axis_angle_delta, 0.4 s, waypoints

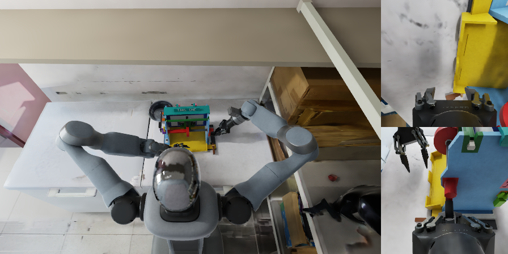R 491 -186 114, -3 57 -82, 100 5 0, 18. L 381 -22 71, 26 -70 -67, 95 5 31, 65. Camera -174 -43 1177, 56 1 -83, 1 -100 -1

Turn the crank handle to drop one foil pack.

right position: -2.0 -0.1 0.4; rotation: -0.16 -0.46 -0.87 0.1; gripper: 0.0
left position: 0.0 0.0 0.0; rotation: -0.27 0.95 -0.14 0.1; gripper: 6.5
